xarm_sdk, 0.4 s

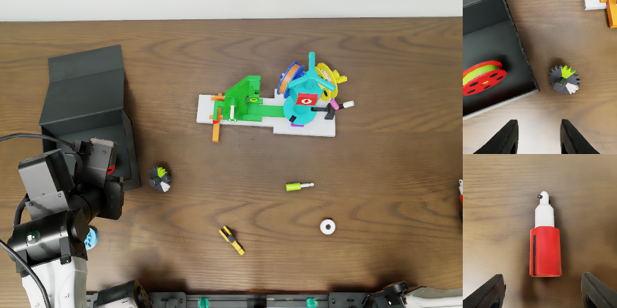R 205 -497 32, 71 8 -70, 10 -100 -1, 52. L 234 277 210, 56 -9 -82, -16 -99 0, 28. Camera 42 40 915, 33 2 -94, 0 -100 -2
right.set_servo_cartesian([204.7, -497.2, 31.5, -179.3, -45.6, 5.1])
right.set_gripper_position(484)
left.set_servo_cartesian([234.5, 277.1, 210.2, -179.8, -34.8, -9.4])
left.set_gripper_position(260)

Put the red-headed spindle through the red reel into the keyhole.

right.set_servo_cartesian([211.5, -495.8, 24.5, -178.9, -45.5, 4.9])
right.set_gripper_position(486)
left.set_servo_cartesian([234.5, 277.3, 210.4, -179.8, -34.8, -9.4])
left.set_gripper_position(263)
